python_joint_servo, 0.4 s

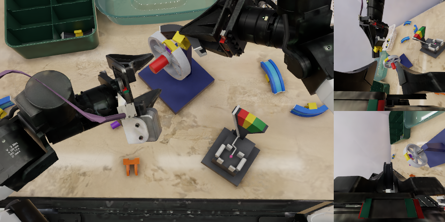R joints 22 84 81 -24 -36 59, 333 -36 321, 45 81 -38, 3 -44 -90, 30. L joints -44 59 53 -5 17 49, 252 32 309, 47 -86 -19, -68 -22 -70, 61. Camera -2 -2 848, 33 1 -94, 1 -100 -1
right.servo_j([0.383, 1.471, 1.411, -0.413, -0.621, 1.033])
right.gripper.move(0.030)
left.servo_j([-0.761, 1.028, 0.922, -0.084, 0.298, 0.855])
left.gripper.move(0.061)

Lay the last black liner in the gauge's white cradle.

right.servo_j([0.323, 1.459, 1.348, -0.426, -0.814, 1.287])
right.gripper.move(0.016)
left.servo_j([-0.828, 1.116, 1.080, -0.191, 0.231, 1.065])
left.gripper.move(0.062)
